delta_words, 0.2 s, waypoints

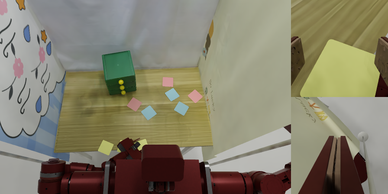R 537 823 264, -1 96 29, 73 21 -66, 0. L -9 1259 229, 60 62 50, 65 0 -76, 56. Camera 1313, 1 92 40, 100 -1 0

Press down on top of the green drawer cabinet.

R right 0 tipaway 0 L down 1 away 1 tipaway 0 open 1
